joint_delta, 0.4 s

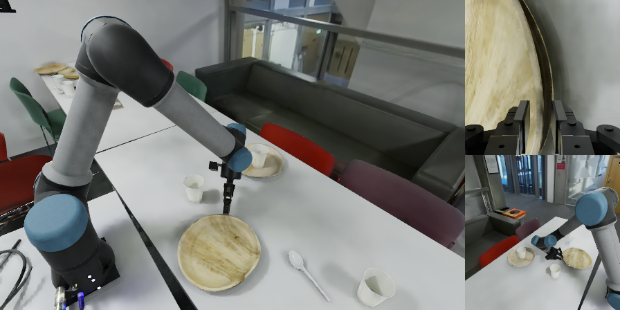R joints -186 -58 109 -108 -124 226, 442 -51 51, -51 -51 -70, 45 54 -72, 17. Camera 87 -523 735, 49 63 -60, 80 -60 3

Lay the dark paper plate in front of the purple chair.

R495507508490497495483
